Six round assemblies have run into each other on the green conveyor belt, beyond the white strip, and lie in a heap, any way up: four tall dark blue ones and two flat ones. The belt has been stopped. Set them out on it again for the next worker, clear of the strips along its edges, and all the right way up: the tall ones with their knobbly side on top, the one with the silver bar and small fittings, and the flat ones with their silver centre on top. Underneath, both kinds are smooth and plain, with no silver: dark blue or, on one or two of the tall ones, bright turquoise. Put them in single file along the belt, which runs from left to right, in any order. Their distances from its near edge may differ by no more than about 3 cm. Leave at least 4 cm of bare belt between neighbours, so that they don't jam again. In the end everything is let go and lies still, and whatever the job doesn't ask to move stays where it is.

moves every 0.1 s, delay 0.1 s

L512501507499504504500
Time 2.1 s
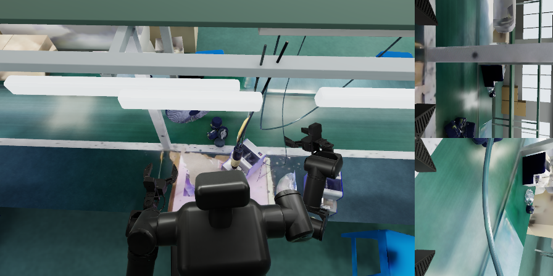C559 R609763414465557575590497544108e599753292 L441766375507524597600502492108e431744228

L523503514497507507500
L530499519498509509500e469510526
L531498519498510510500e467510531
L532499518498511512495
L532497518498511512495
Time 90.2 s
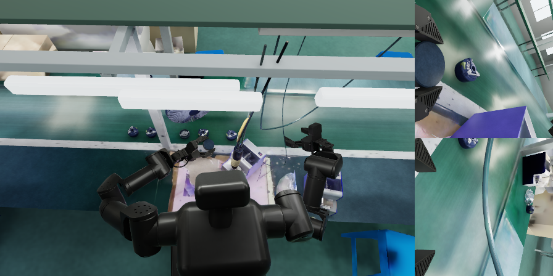C559 R609763414465557575590497544108e599753292 L501785409570542558547534419065e398732315

L474499483508509515490
L473500483507509515490e482485486
L474501482507509515490e483486486
L474501483506507516490
L474502483504506517490
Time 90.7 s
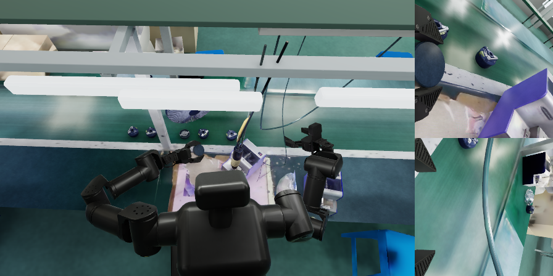C559 R609763414465557575590497544108e599753292 L487787400565554553521555419065e388723309

L476500484503506518490
L476501485503506519490
L479501485501505518490
L481502486500503518490
L484501487499502519490
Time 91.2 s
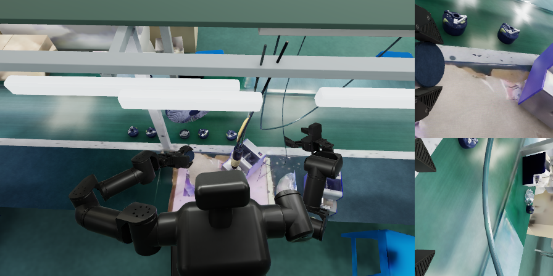C559 R609763414465557575590497544108e599753292 L474789392548572550493560420065e383715306

L487501487497501519490
L492500489496500518490
L496501489495500518490
L498502490494499518490
L500502491493498517490e523507532
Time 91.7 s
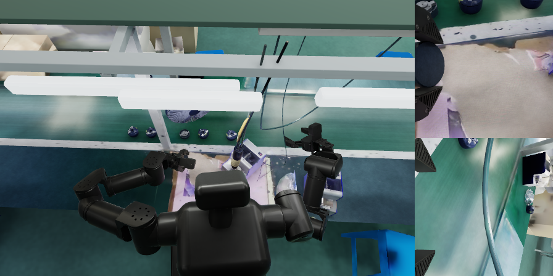C559 R609763414465557575590497544108e599753292 L466791386519588544474547416065e387714314

L502502493493497517490e529505536
L502505493492496517490
L503505495492496516490
L502505497492495517490
L502505499493494515490
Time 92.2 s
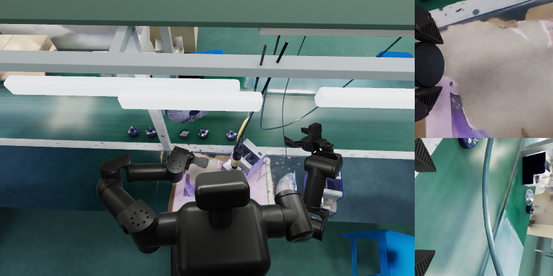C559 R609763414465557575590497544108e599753292 L466794381488595529470525408065e403715332

L502505501494495512490
L500504502495496510490
L501504502498498505490
L501505502
L500505501500500500518
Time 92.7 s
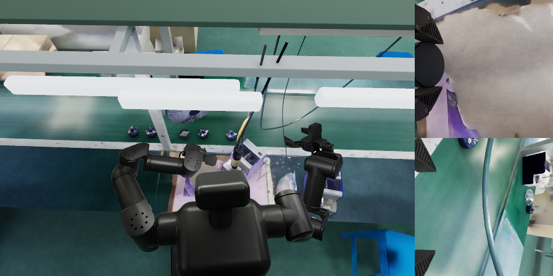C559 R609763414465557575590497544108e599753292 L467796381471594520473512404065e417711343

L500503500500500500518
L501501500500500500515
L501500500500500500506
hold
hold
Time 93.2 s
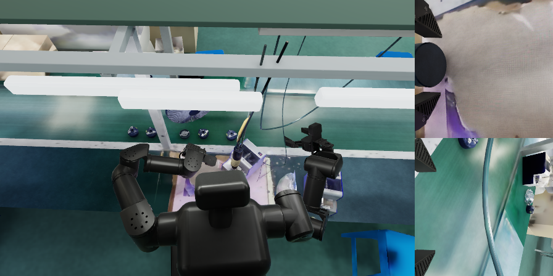C559 R609763414465557575590497544108e599753292 L467797381471594520473512404082e416712342

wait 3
L499500500498501493500
L499499499496502485500
L496498500495501482500
L499498500495502482500
L498498501496501482500
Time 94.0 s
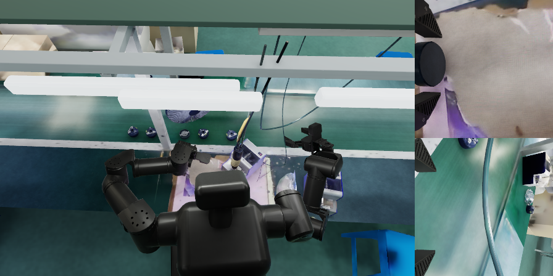C559 R609763414465557575590497544108e599753292 L467797381490598515472511405082e405716333

L497499502496501482500
L497499502495501482500
L495500503495501482500
L495500504496501482500
L494501503496501483500
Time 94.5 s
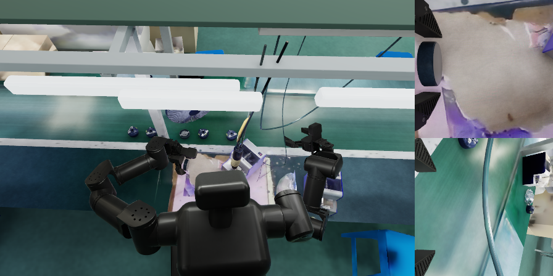C559 R609763414465557575590497544108e599753292 L467797380524597505472512405082e393718321

L495502503495501483500
L494503503495501483500
L494504503495501483500
L494505502495501483500
L496504502497500491468
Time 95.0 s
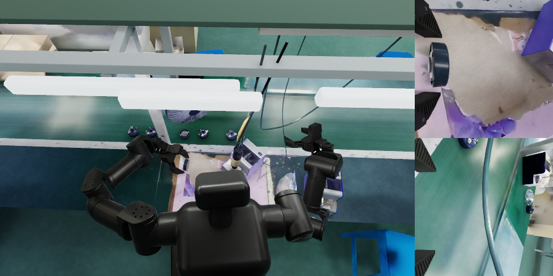C559 R609763414465557575590497544108e599753292 L466797381554584495472512405082e390720316

L496503502499499498468
L501499501500500500475
L500499500500500500486
L500499500501500500486
L500499500501501500486
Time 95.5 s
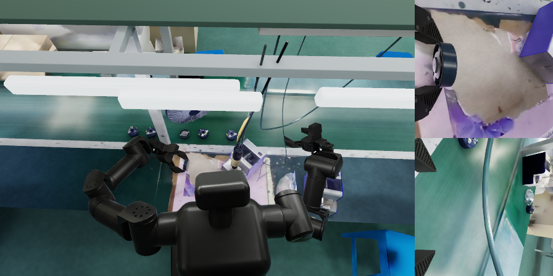C559 R609763414465557575590497544108e599753292 L466798381558581493473511404064e391721316

L499494500
L499489501
L500481502
L500477501
L500484501e497499496
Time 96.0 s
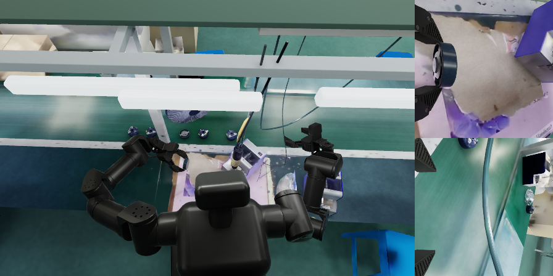C559 R609763414465557575590497544108e599753292 L466793381558581493473511405064e390720315

L500494501e499503497
hold
hold
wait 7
L490493501501500500490
L480485503503501501490
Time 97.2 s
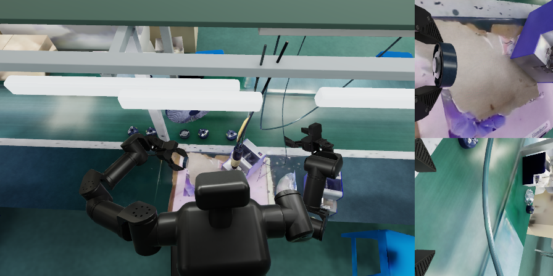C559 R609763414465557575590497544108e599753292 L465790381558581494472512405064e389719314

L469487507509504503490
L466493508513507505490
L463499507514507506490
L463499509514506506490
L463499509513506507490
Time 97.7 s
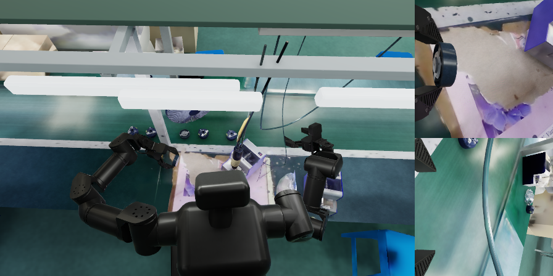C559 R609763414465557575590497544108e599753292 L451787384552585504461528412064e385715309

L464498509513506507490
L464497509513506507490
L463497509512506508490
L464496509512506508490
L464496510512505508490
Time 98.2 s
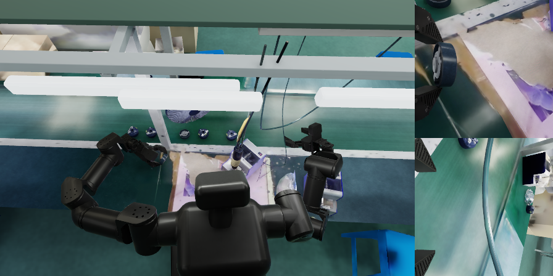C559 R609763414465557575590497544108e599753292 L433786388542589519446541426064e381710305

L463496511512505509490
L464496511512505509490
L465496512511505509490e497498492
L465497512510505509490e498499494
L466498514510504509490
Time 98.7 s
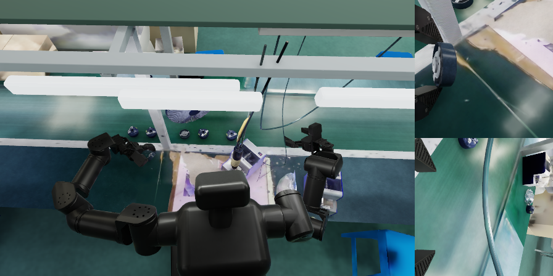C559 R609763414465557575590497544108e599753292 L416785394530589534432545442064e379707301

L465498514510504510490
L466497515510504510490
L467497516510503509490
L467498516509503509490
L467499517508503510490
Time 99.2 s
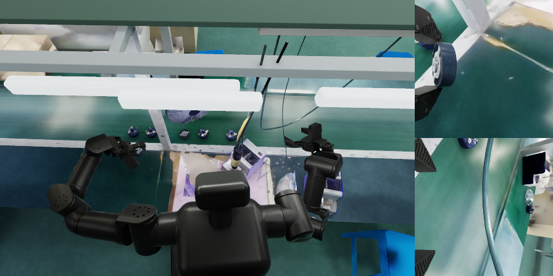C559 R609763414465557575590497544108e599753292 L399785402518586549420541457064e378706300

L469500519508502510490
L471500520508502509490
L472501521507502509490
L472502521507502509490
L474503522507502508490
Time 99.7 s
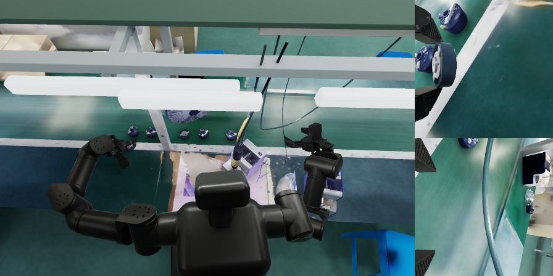C559 R609763414465557575590497544108e599753292 L384786413506580560411531467064e379706302

L473504522506501509490
L473505523506501509490
L474505523506501508490
L474506522506500508490
L475506523506500509490
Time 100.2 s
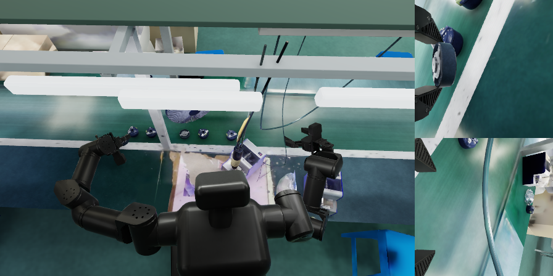C559 R609763414465557575590497544108e599753292 L371788425496572569406520473064e382710307

L477507522505500509490
L478507520504500508490
L479507519504500507490
L480507517504500506490
L483507515504499506490
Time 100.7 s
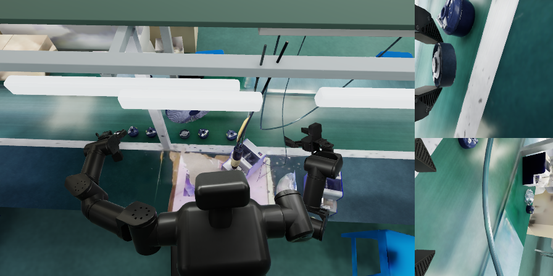C559 R609763414465557575590497544108e599753292 L360791436487564576403509476064e387714315

L484507513503499506490
L491505507502500503490
L491504505502499503490
L490504506502499504490
L494507505501500503490
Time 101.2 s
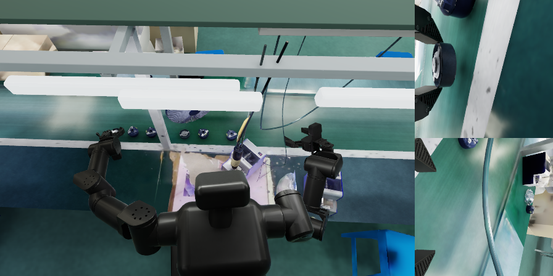C559 R609763414465557575590497544108e599753292 L355794442482559579403502476064e393717321

L494505504
L493504503
L494503504
L494502502
L495502502
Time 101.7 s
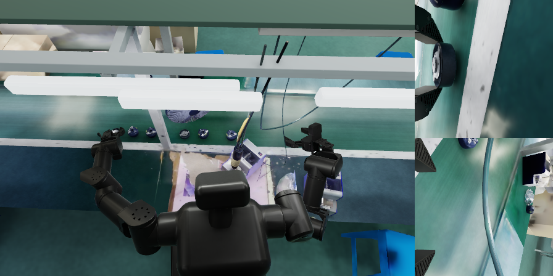C559 R609763414465557575590497544108e599753292 L353797444481558579403501476064e398719325

L495503502
L497503501500499501518
L497501500500499501518
L498501499500500500515
L499501499500500500507
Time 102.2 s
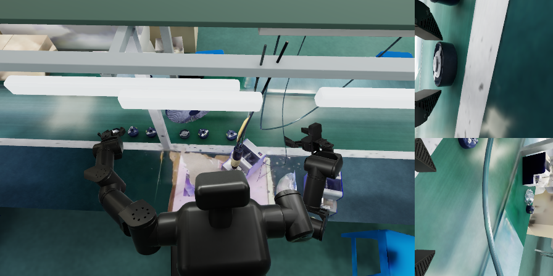C559 R609763414465557575590497544108e599753292 L353798445480558579403500476078e400719328

L498500499
L498500499
L497500498
L497500499
L498500499
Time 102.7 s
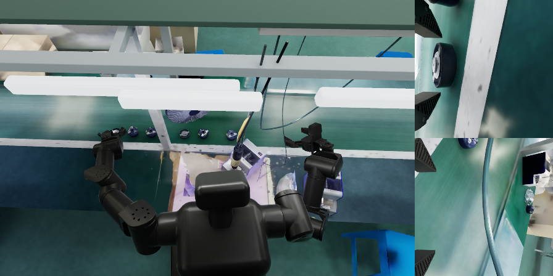C559 R609763414465557575590497544108e599753292 L352798445480558579403500476082e400719328

hold
hold
hold
hold
L500490491
L501481482
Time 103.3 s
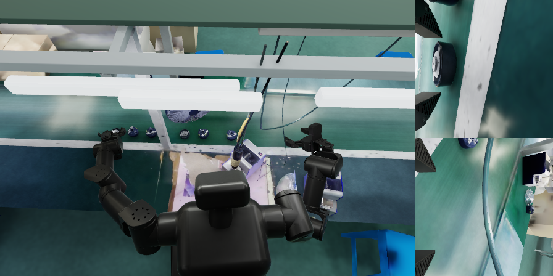C559 R609763414465557575590497544108e599753292 L352797444480558579403500475082e399719326

L502480475501500499500
L508486475502500498500
L505490473502500499500
L502490472502500499500
L502490471
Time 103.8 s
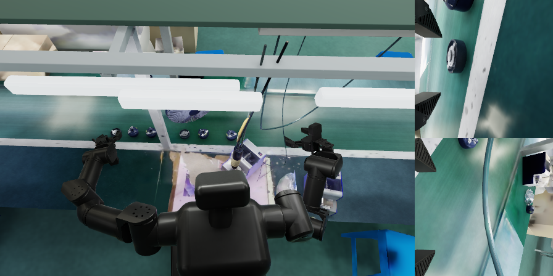C559 R609763414465557575590497544108e599753292 L351789431478556580404502473082e383714307

L501489471499501500500
L502489473498502501500
L502489476
L502494486
L502497488499502500500
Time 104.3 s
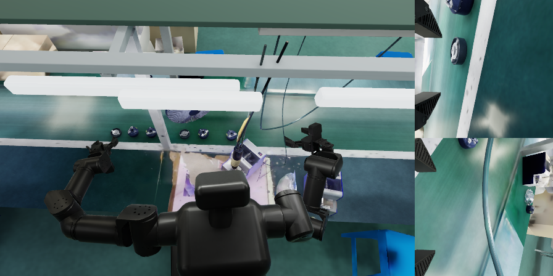C559 R609763414465557575590497544108e599753292 L350783418479556580404501473082e376706294

L502498486
L499497485
L502499491499501501500
L502500493
L502500493
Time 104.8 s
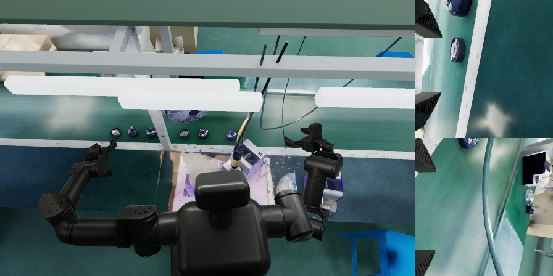C559 R609763414465557575590497544108e599753292 L351782412480557580403500475082e375702289

L500500491
L501500492
L500501492
L501501494
L501501496
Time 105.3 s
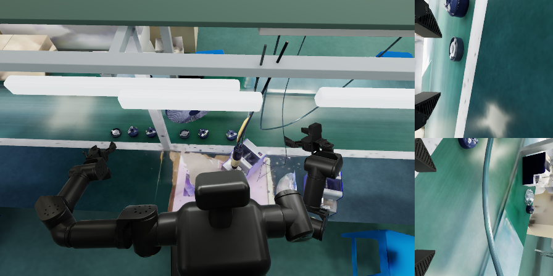C559 R609763414465557575590497544108e599753292 L350781408480557580403500475082e374700286

hold
hold
hold
hold
hold
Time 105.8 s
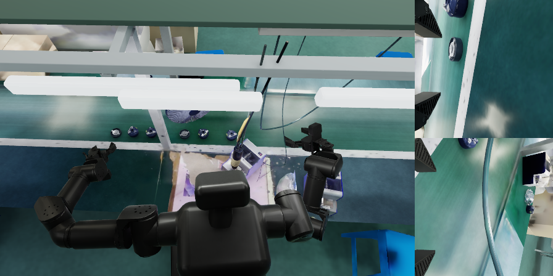C559 R609763414465557575590497544108e599753292 L351781408480557580403500475082e374699286

hold
hold
hold
hold
hold
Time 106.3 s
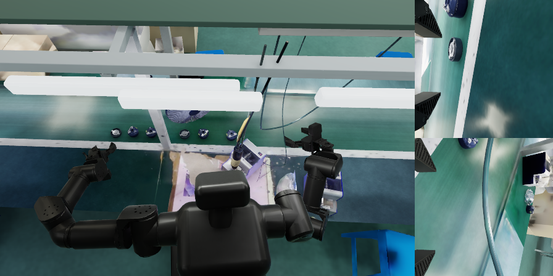C559 R609763414465557575590497544108e599753292 L351782408480557579403500476082e374699286

hold
hold
hold
hold
hold
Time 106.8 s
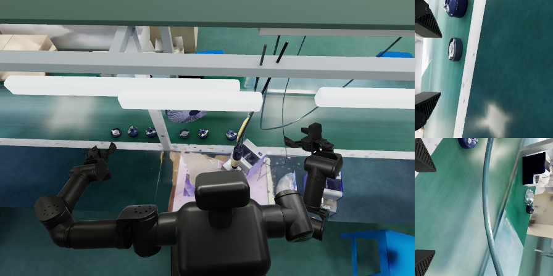C559 R609763414465557575590497544108e599753292 L351782408480557579403500475082e374699286

done
